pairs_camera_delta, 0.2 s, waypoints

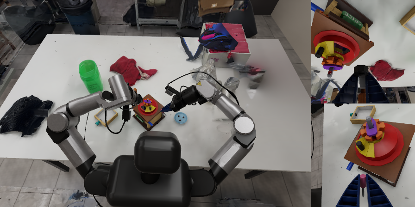R 44 41 1026, -75 40 53, 25 -57 79, 10. L -125 -14 996, 7 14 99, -99 -8 9, 12. Camera 1051, 0 -55 -83

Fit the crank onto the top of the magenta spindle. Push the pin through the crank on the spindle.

R: position x=-2 y=-4 z=-3 rotation rx=-0.9 ry=-0.8 rz=+1.7 grip=-10 | L: position x=+14 y=-9 z=+0 rotation rx=+0.8 ry=+0.8 rz=+0.6 grip=-12
